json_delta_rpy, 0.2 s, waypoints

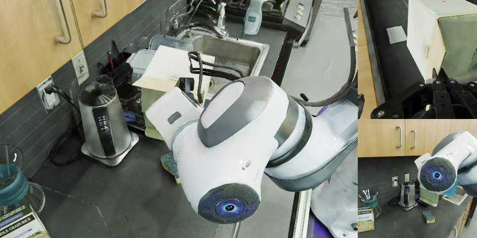R 421 70 401, 49 -82 -30, -1 34 -94, 3. Camera 241 528 801, 26 -67 -69, -93 -36 0

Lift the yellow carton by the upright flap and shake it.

{"arm": {"position": {"x": 7.9, "y": -173.3, "z": 19.6}, "rotation": {"roll": -13.2, "pitch": -0.4, "yaw": -2.3}, "grip": 0.00}}
